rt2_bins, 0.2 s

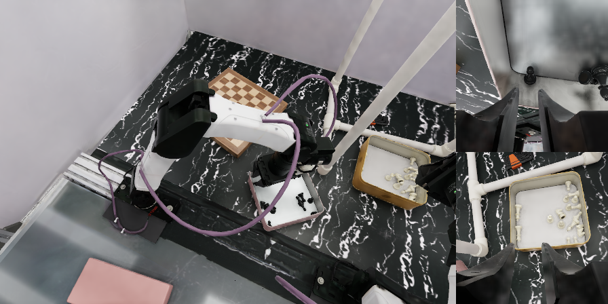R 269 -321 236, 90 -1 -43, -8 -98 -16, 30. L 180 22 51, 7 13 -99, -75 -65 -14, 21. Camera -120 -10 712, 45 20 -87, 42 -91 1

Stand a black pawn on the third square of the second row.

0 128 128 128 128 128 128 174 129 128 121 128 128 128 197
